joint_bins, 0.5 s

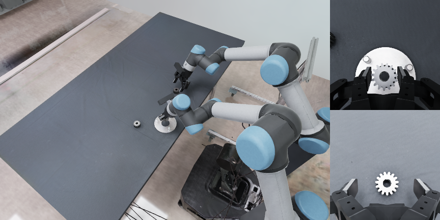R joints -189 -41 71 -132 -66 -64, 828 -142 57, 24 37 -90, 84 -54 0, 85. L joints -200 -53 94 -157 -90 1, 752 122 87, 42 -15 -90, -35 -94 -1, 40. Camera 368 709 1081, 33 -50 -80, -84 -55 0

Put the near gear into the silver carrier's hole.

128 128 128 128 128 128 254 128 135 130 119 128 128 1
